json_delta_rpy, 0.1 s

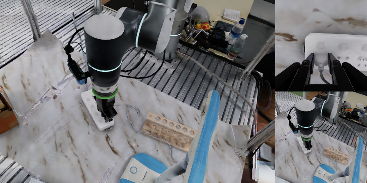R 574 -17 45, 1 1 -100, -42 -91 -1, 25. Camera 914 234 778, -58 -22 -79, -49 86 12

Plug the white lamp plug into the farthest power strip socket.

{"arm": {"position": {"x": -0.5, "y": 0.3, "z": -0.8}, "rotation": {"roll": -0.4, "pitch": 0.2, "yaw": -0.1}, "grip": 0.44}}
